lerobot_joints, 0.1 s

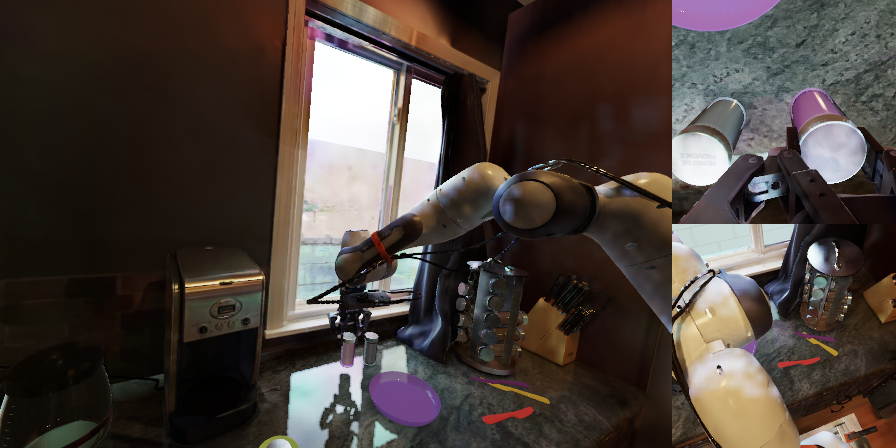R joints 13 37 -4 -92 1 130 18, 684 119 94, 0 -2 -100, 15 99 -2, 45. Camera 41 577 528, 86 -51 -10, -50 -86 8
{"j1.pos": 13.4, "j2.pos": 36.7, "j3.pos": -3.9, "j4.pos": -91.8, "j5.pos": 0.5, "j6.pos": 129.8, "j7.pos": 18.1, "grip.pos": 51}

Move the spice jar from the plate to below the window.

{"j1.pos": 12.8, "j2.pos": 38.7, "j3.pos": -2.9, "j4.pos": -90.5, "j5.pos": 1.3, "j6.pos": 130.7, "j7.pos": 16.4, "grip.pos": 5}
